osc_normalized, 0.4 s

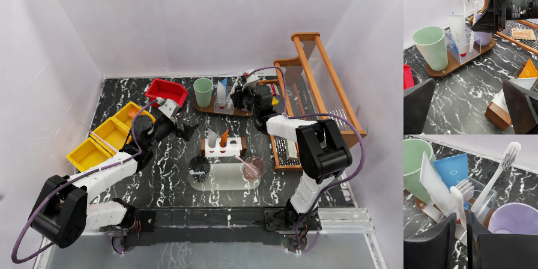R 491 -115 151, 87 44 -21, 44 -90 -7, 14. L 330 74 216, 70 -71 -4, -72 -70 0, 90. Camera -123 11 849, 51 2 -86, 0 -100 -2

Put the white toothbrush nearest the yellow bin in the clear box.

[-0.002, -0.002, 0.002, -0.008, -0.005, 0.000, 0.55, 0.000, 0.000, 0.000, 0.000, 0.000, 0.000, -1.00]
